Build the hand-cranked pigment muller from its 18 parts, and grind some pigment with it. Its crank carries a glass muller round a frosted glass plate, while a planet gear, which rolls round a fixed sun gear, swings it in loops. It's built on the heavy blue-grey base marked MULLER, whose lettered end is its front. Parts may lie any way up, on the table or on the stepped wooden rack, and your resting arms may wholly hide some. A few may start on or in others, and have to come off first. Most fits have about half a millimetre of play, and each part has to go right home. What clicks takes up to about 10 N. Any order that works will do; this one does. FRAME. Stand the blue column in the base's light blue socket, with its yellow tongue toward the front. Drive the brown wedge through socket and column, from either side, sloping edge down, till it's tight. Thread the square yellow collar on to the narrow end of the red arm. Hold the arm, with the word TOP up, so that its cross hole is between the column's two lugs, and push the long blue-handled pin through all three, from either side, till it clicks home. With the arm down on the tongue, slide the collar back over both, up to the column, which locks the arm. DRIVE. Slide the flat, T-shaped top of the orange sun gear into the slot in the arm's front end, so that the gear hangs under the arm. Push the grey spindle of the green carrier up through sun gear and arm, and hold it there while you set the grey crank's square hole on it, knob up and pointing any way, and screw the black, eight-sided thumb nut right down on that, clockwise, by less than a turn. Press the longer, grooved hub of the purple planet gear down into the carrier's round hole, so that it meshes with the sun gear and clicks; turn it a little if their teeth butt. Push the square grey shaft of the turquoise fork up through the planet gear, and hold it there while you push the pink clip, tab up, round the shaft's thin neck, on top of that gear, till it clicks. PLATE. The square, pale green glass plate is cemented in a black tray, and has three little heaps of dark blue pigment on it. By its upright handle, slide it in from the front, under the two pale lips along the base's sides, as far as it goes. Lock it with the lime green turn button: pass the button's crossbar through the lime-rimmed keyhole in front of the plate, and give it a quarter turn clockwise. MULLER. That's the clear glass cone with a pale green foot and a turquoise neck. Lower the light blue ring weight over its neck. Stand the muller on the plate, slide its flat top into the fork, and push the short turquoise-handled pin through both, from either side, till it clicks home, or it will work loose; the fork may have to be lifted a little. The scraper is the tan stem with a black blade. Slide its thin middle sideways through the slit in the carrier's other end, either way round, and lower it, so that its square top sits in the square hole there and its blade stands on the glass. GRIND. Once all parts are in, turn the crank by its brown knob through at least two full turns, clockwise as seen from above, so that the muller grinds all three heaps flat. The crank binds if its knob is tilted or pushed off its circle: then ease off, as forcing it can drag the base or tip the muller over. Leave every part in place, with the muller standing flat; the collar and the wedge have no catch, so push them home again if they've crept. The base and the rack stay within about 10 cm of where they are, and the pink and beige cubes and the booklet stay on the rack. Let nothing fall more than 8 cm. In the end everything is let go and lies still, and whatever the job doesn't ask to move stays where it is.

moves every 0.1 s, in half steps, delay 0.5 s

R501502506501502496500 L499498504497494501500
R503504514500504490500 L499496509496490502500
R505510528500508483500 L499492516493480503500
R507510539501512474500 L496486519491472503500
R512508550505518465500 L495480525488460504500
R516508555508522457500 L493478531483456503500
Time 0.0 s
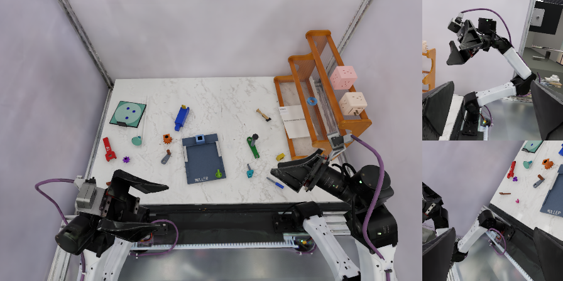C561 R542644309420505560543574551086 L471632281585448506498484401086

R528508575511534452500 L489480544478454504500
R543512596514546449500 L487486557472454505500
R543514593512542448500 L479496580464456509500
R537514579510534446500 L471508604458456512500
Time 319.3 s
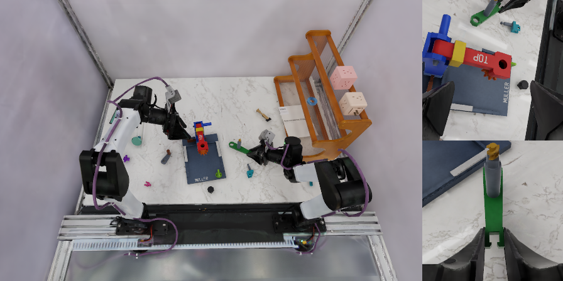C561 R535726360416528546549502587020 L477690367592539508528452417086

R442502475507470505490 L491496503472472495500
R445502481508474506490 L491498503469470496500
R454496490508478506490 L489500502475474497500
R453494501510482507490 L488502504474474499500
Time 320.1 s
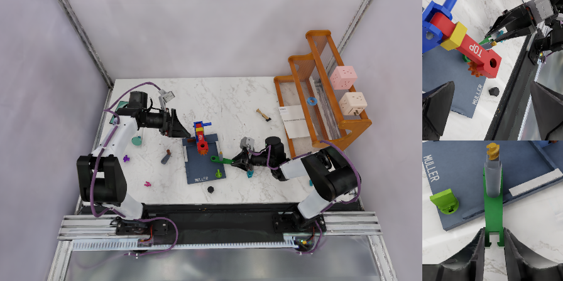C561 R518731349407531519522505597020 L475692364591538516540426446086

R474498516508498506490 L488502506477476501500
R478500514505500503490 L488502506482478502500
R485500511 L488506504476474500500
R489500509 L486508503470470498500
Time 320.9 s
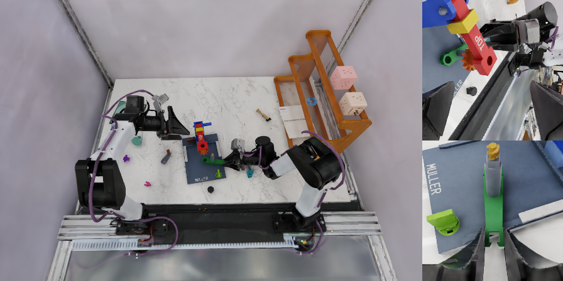C561 R510732351405527515515500599020 L473693364589541522546414476086

R494500505 L492502509491484503500
R497500505 L492502509496488502500
L493502507501492503500
L494502505502492504500
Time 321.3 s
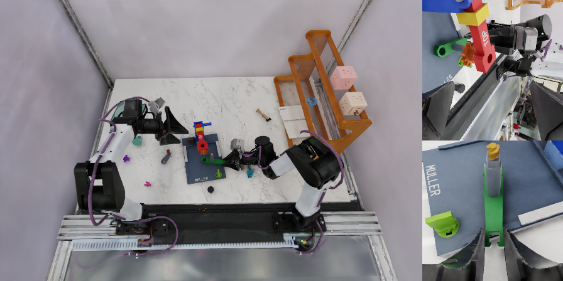C561 R510732351405527515515500599020 L472694362586544526546411497086

L493500507505494503500
L494500505505494503500
L495500507
L498502503
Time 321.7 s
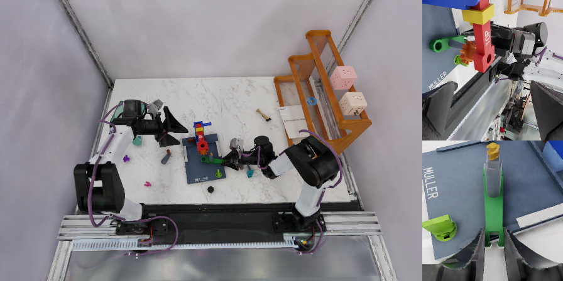C561 R509732352405526515516500599020 L471695363585545527545411505086

hold
hold
hold
hold
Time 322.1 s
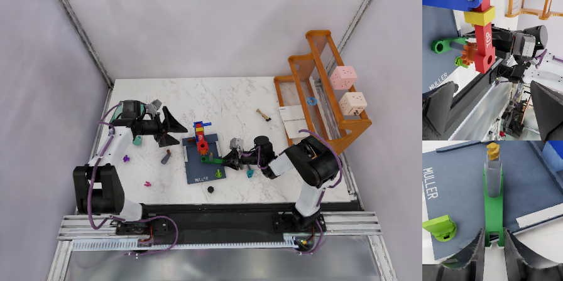C561 R509732352405526515516500599020 L470694363584545530546411504086

hold
R500502500499498497490
R497502501
R494502501
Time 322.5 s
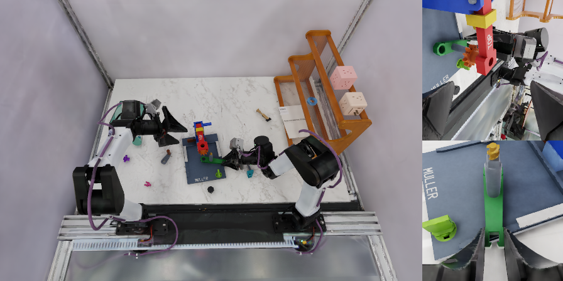C561 R509732352405526516516500599020 L470695364584546531547412504086

R487502501
R482502502
R476502503
R474502502
R483502500
R484504499
R484504499
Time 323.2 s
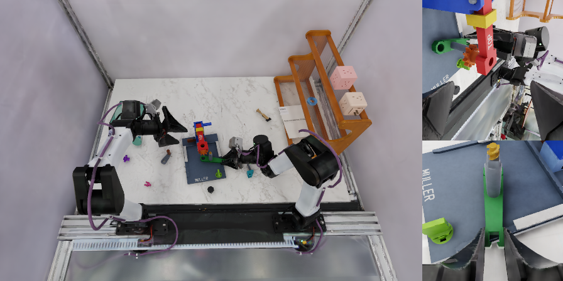C561 R508732353405527516516500599019 L470695364584546531547412504086

R481504499
R481502499
R481502499
R484500499
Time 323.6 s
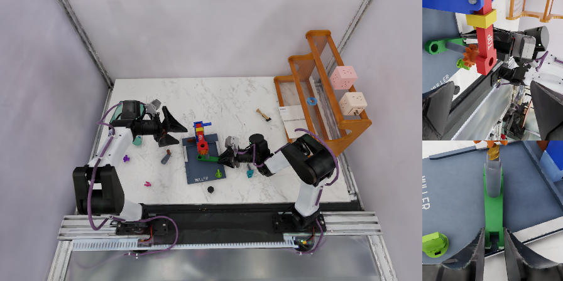C561 R505732355405527515516498599019 L470695364584546531547412504086

R490498498
R493498495
R498498496
R498498496
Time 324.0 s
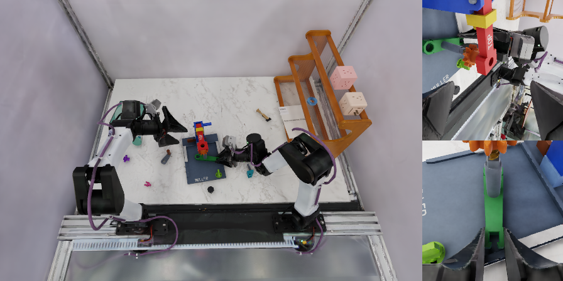C561 R502733355405528515516499599019 L470695364584546531547412504086

R498498496
R498498496
R498498496
R498498496
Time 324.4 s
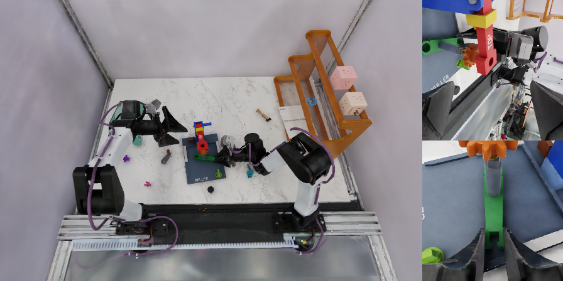C561 R501733356405528515516499599020 L470695364584546531547412504086

R498498496
R498498496
hold
hold
hold
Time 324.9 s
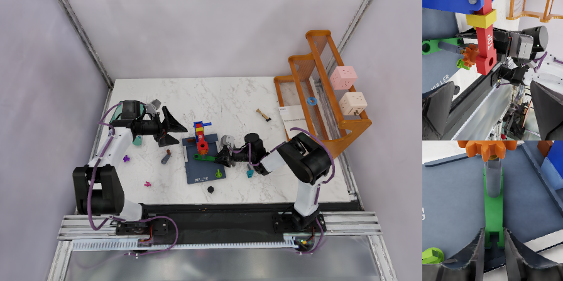C561 R501733356405528515516500599020 L470695364584546531547412504086

hold
R499498497501500503490
R499496497502498504490
R499494497
R499492497
R499488497
R501484498
R499480497
R499476497
R501472498
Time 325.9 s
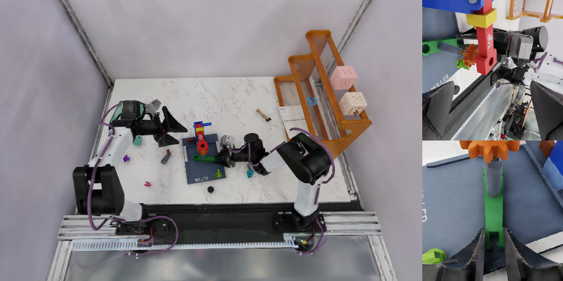C561 R500733355405528515516500599020 L470695364584546530547412504086

R501468498
R501468498
R501468498
R501468498
R500466500
R500470500
R499476502
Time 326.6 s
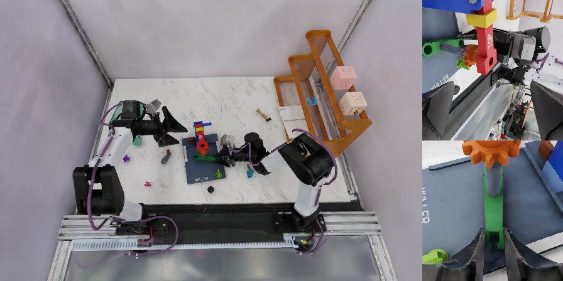C561 R501731355405528515515500599020 L470695364584546530547412504086

R498480503
R498482503
R498480503
R497480505504498505490
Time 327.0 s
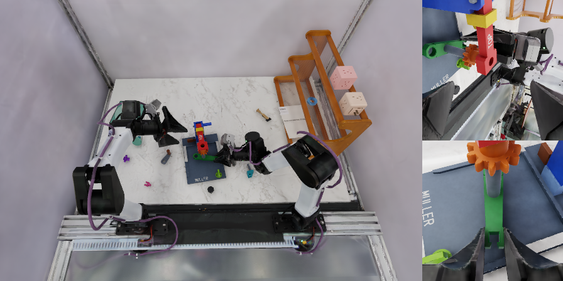C561 R501729354405528515515500599020 L470695364584546530547412504086

R497480505
R498484503
R501490503
R501496503
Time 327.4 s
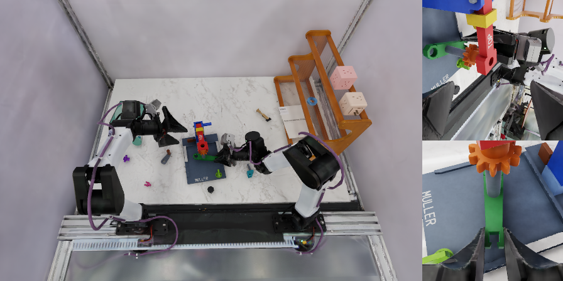C561 R501729354405528514515501599020 L470695364584546530547412504086

hold
hold
R502494501
R502488501
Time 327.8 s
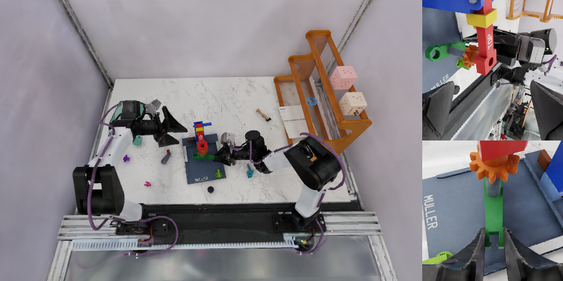C561 R500726354404526514514500599020 L470695363584546530547412504086

R500486500
R500484500
R500486500
R501492498
R501490498
R503490499
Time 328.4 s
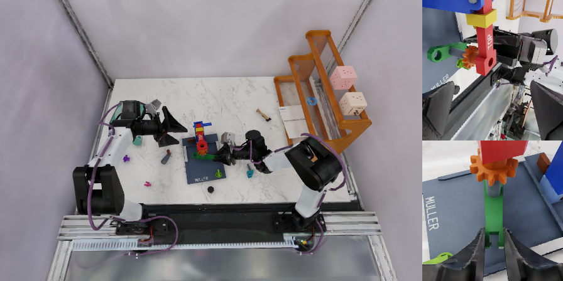C561 R500725354404525514514499599020 L470695363584546530547412504086

R503492499
R503490499
R502492497
R501494498
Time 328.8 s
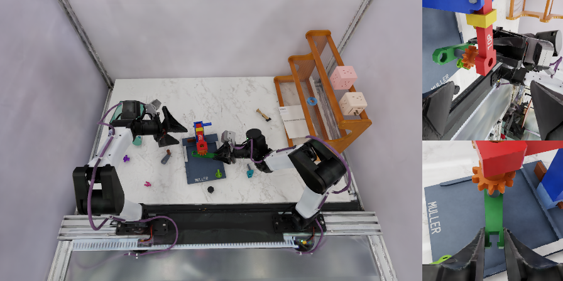C561 R500722354404524514514498599020 L470695363584546530547412504086

R501490498
R502488501
R502488501
R502482501
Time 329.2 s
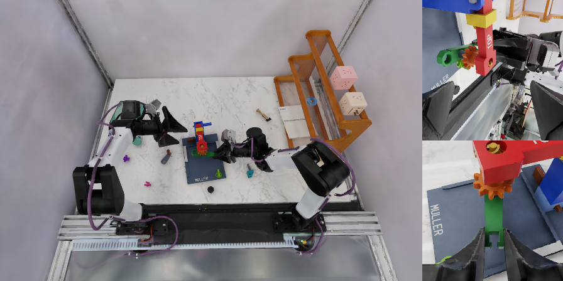C561 R500719354404525514514498599020 L470695363584546530547412504086

R499478502
R499476502
R496476502
R495476504505498503490
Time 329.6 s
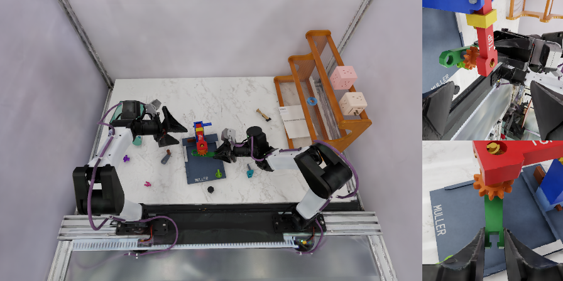C561 R500719354404526513514500599020 L470695363584546530547412504086

R495478504505498506490
R495478504505498506490
R495478504507498505490
R495478504508498506490
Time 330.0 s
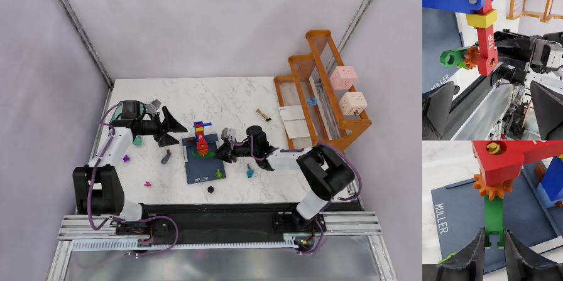C561 R501718354405528514515502599020 L470695363584546530547412504086

R495478504508498506490
R500500500500500500490
hold
hold
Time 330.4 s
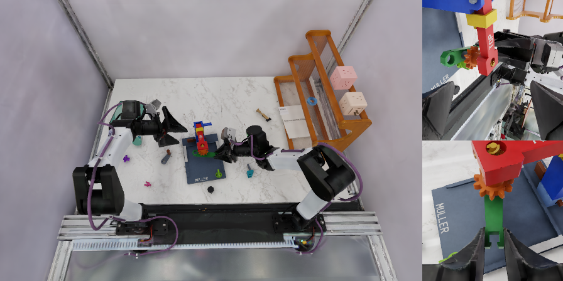C561 R501718354405528514515503599020 L470695363584546530547412504086

hold
R499496509502502504490
R499492516504502505490
R497486518505502506490
R496486517507504505490
R497492505502500504490
R494492498502496504490
R493492493502494504490
R491490484502490504490
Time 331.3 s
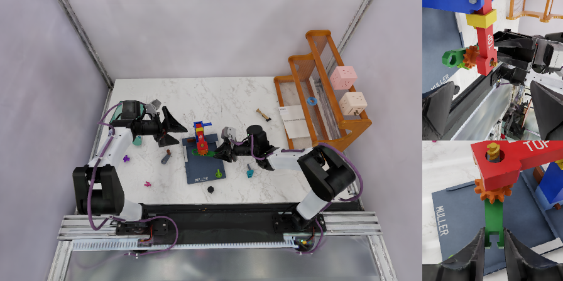C561 R500716355404525514514500599020 L470695363584546530547412504086

R492490487502490504490
R495492489502492504490
R497492491501492503490
R501492496501496503490
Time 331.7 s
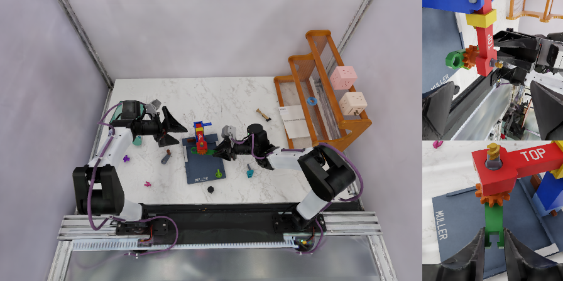C561 R500715355404524513514501599020 L470695363584546530547412504086

R502490501502498501490
R501490506503500502490
R498488503
R496486502
R496486502
R496488502
R496488502
R498488503
R498488503
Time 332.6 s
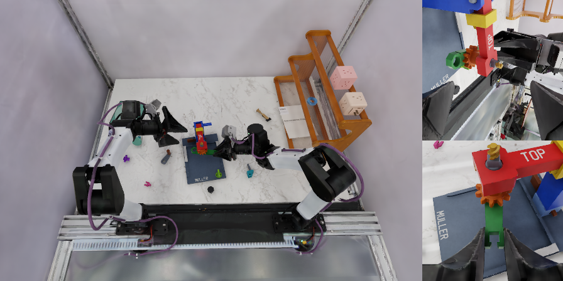C561 R500715355404524513514501599020 L470695363584546530547412504086

R498488503
R496488502
R496488502
R498490503 L496506499502502504460
R498490503 L492512497506504509460
R498490503 L485524494513504516472
